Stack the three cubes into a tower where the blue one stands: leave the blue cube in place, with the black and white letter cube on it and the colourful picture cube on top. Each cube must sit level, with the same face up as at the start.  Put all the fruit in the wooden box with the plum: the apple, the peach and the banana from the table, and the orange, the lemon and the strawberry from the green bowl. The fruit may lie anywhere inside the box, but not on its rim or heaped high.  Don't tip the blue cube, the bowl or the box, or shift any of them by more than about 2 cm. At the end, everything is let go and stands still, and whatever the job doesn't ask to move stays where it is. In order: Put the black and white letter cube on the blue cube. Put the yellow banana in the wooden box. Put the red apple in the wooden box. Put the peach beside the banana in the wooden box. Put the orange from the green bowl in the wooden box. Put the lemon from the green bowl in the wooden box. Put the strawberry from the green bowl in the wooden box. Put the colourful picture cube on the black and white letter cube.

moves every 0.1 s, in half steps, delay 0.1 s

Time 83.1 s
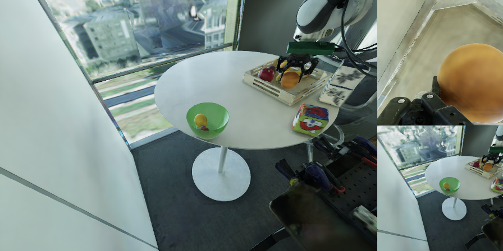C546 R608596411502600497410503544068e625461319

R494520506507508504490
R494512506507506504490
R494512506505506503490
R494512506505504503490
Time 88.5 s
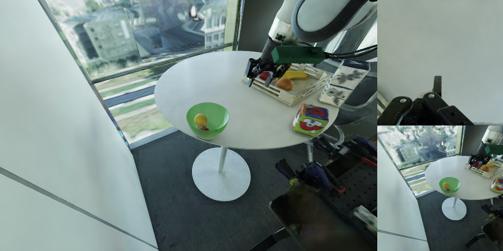C546 R558581382486598514401487491066e625452295

R441496470509480500500
R437496469511478501500
R426498461512474502500
R441500470511480501500
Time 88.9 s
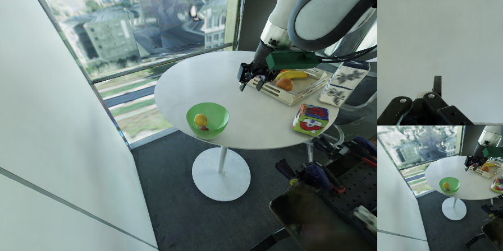C546 R549581376483597516403486480066e623452294

R438502468509478500500
R434502470509478500500
R421502465511474501500
R436506476509480500500
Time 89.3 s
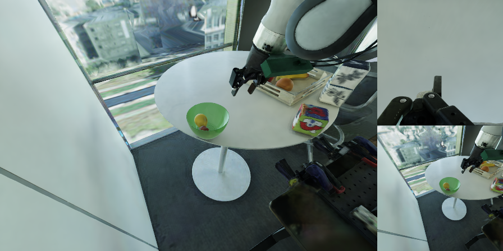C546 R540580369480596517406486469066e622452293

R430510474509480500500
R423512473511478501500
R410512468510476503500
R424510476507482504500
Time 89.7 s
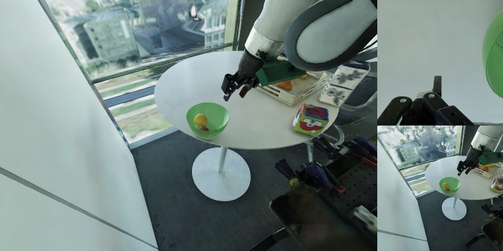C546 R531580363477595519410487458066e620453293

R422512479505484503500
R426512484506484501500
R427512487506484501500
R429512488505486503500
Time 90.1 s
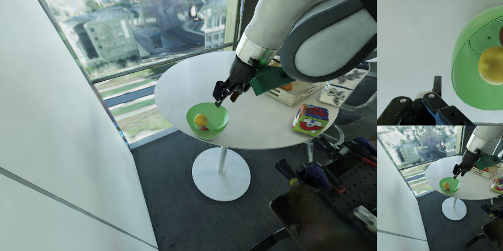C546 R523581358474594519415487448066e617453294

R437512490505488503500
R449512497503492502500
R454514500503494502500
R458514502503494502500
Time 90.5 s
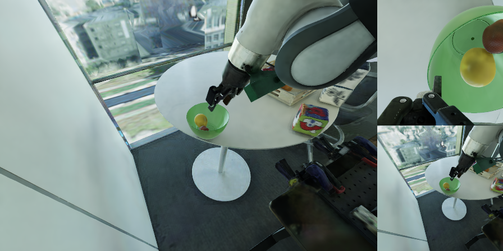C546 R517582355472594520419488443066e615454295

R458514502503492504500
R458514502503492504500
R458514502503492502500
R458516502503490502500
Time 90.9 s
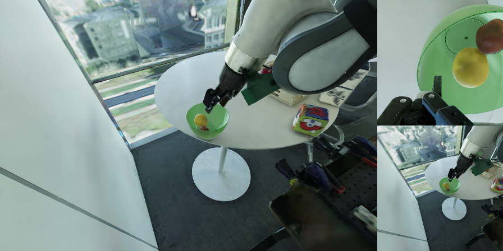C546 R515583354470593520421487440066e613455296

R463514505503492502500
R469512506503494502500
R473508508
R475506509
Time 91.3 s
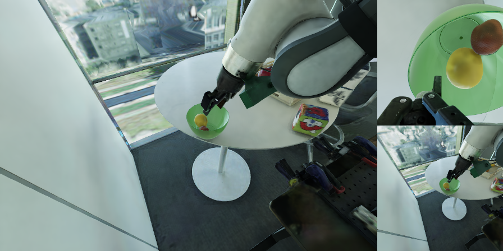C546 R513584353469593520423488437066e612456297

R476506510
R476506510
R482506508
R487506507
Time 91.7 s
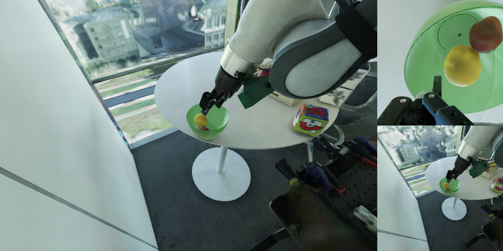C546 R511584354469593520424488436066e611456298

R494504503
hold
hold
R503496499
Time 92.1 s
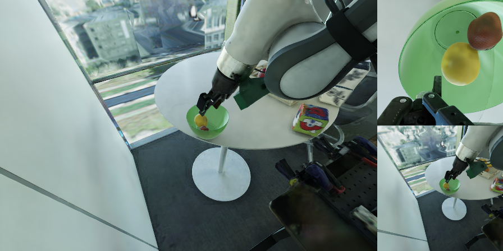C546 R509585354468593520424488436066e610457299

R503496499
R503496499
R503496499
R503498499
R503498499
R503498499
R503498499
R503498499
R503498499
R503498499
R503498499
R503498499
R504500497
R505500498
R505502498
R505502498
R495522504499498493500
R488540509499496486500
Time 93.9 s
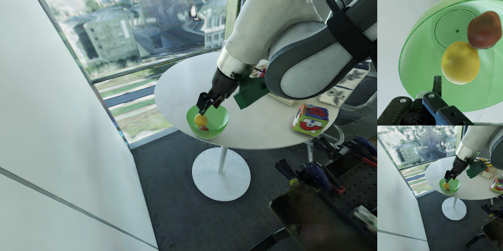C546 R509585354468593521424488436066e609457299

R481560514498496478500
R470572517498494476500
R461576520498494478500
R461572520499496481500
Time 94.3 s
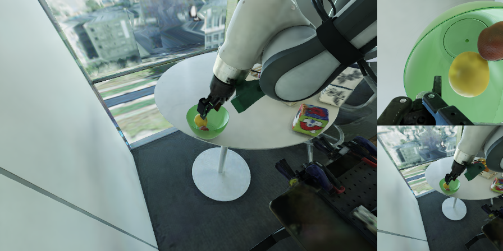C546 R510590355476595520425495434066e606459302

R468558516499498486500
R471550516499498490500
R474542513498498495500
R477538512
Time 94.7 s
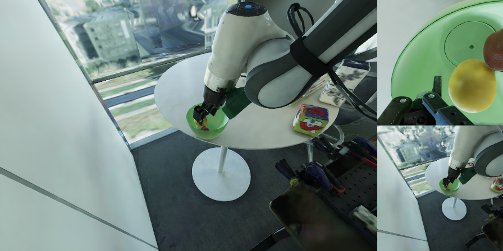C546 R508597357481596519425499433066e600463305

R481530510
R480528507
R480528507
R478530506
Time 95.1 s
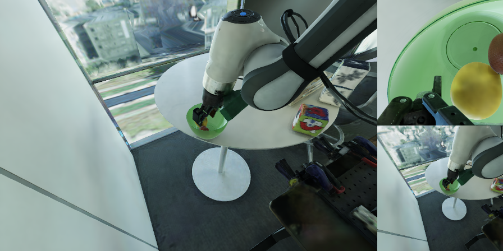C546 R507600358482597519426499433066e598465307

R478530506
R477530508
R478526506
R478522506
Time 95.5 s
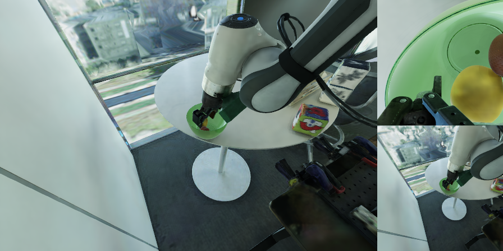C546 R507602358483597519426500433066e597466307

R479518504
R479516504
R479514504
R482514504
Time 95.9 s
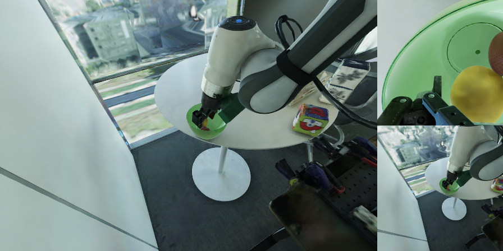C546 R507603358483597519426500433066e596467308

R486512504
R492506502
hold
hold
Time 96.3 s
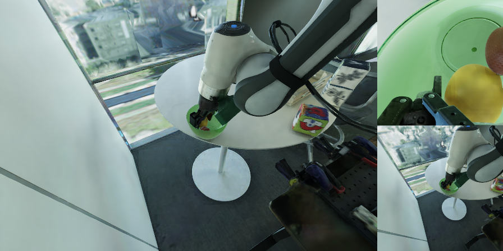C546 R504605359483597519426500433066e594469309

R503496499
R504496497
R504496497
R504496497
R504496497
R504496497
R504496497
R504496497
R504496497
R504498497
R505498498
R505500498
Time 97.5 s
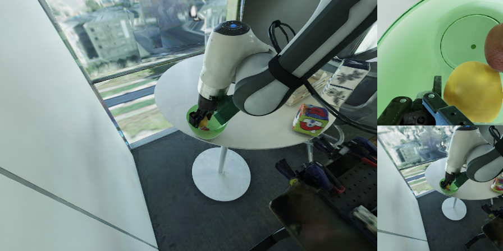C546 R504605359482597519426500433066e594469309

R505500498
R505500498
R504500497
hold
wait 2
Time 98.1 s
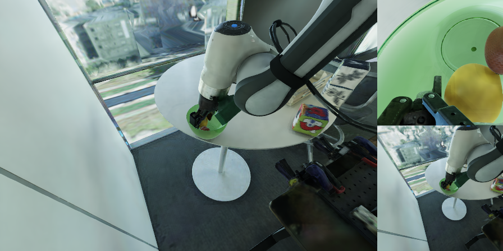C546 R505605359483597519426500433066e595468309

hold
R499500502500502500460
R499500502500502500460
R499500502500500500460
R500500500501500498460
